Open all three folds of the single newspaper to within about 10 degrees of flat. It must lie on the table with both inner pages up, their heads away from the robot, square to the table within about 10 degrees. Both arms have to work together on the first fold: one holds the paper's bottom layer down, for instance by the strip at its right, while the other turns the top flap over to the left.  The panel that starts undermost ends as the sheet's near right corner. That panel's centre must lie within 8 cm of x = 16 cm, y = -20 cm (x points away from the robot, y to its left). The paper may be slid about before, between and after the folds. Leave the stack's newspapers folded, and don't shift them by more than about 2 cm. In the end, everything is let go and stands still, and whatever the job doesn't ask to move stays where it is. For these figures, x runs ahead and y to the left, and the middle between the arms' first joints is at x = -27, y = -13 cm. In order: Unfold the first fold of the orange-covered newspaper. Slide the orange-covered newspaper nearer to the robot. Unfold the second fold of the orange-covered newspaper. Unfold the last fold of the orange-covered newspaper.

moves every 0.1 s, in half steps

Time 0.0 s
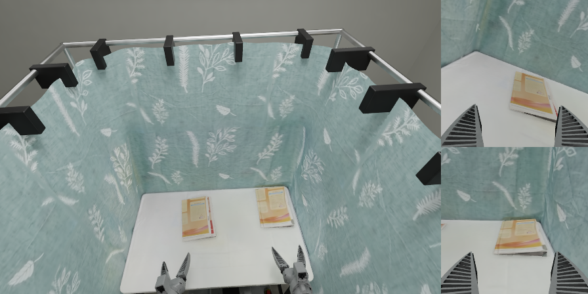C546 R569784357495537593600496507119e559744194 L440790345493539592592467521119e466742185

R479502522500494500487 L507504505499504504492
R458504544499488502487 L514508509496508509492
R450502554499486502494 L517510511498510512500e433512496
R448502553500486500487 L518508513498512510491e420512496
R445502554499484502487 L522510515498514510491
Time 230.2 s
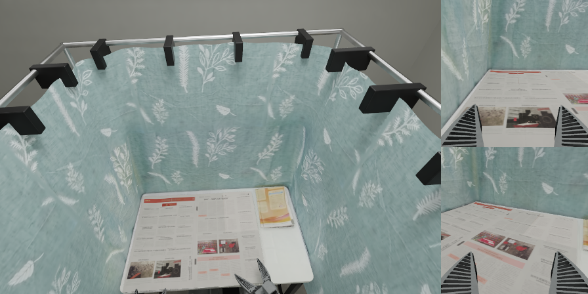C546 R521795338450535579584499554119e572735189 L414798314497524597600499504119e432715178

R508486501504500501500 L501496503
R506486500 L503496503
R504490500503500503500 L504496501
R504490501 L502496501e519508494
R502494501 Le518508496
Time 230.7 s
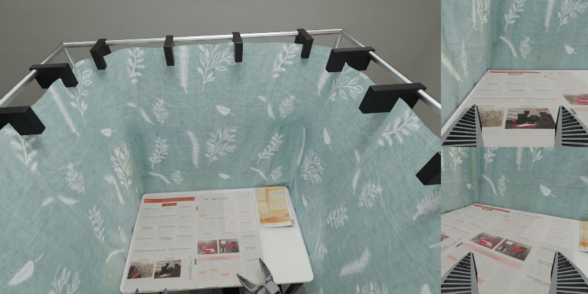C546 R523794338450533580585499553119e572734189 L415797314497524597600499503119e434715177

R497494501
R497494501
R497492501
R497492501
R497494501
R497496501
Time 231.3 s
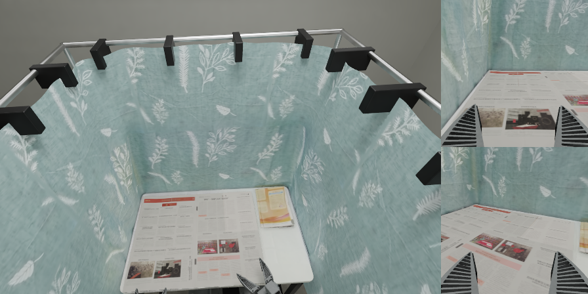C546 R523794338450533580585499553119e572734189 L415797314497524597600499504119e435715177

hold
hold
hold
hold
hold
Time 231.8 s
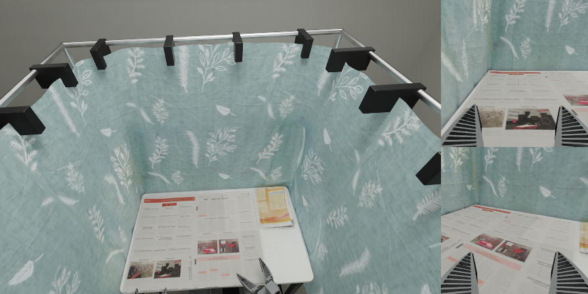C546 R523793338450533580585499553119e572734189 L415797314497524597600499504119e435715177

hold
hold
hold
hold
hold
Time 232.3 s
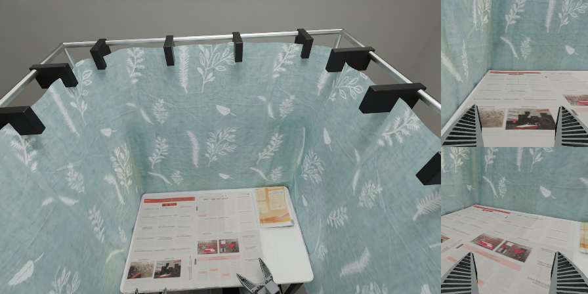C546 R523793338450533580585499553119e572734189 L415797314497524597600499504119e435715177

done
